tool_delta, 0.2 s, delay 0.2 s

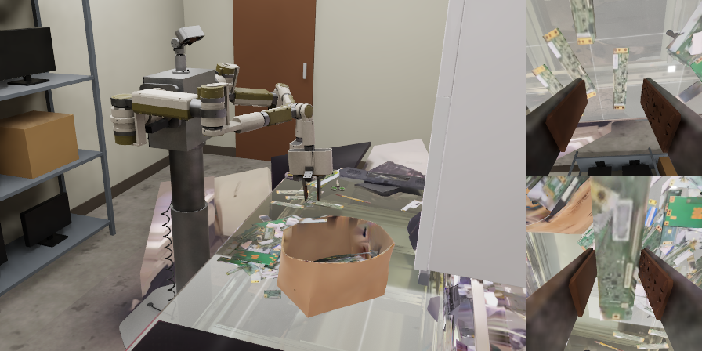R 173 657 1591, 9 99 -9, -94 11 32, 38. L 159 761 2080, -2 100 1, -42 0 -91, 50. Camera 906, 0 34 94, 100 0 0

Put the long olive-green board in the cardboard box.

R674415515496494531487 L500500500500500500501
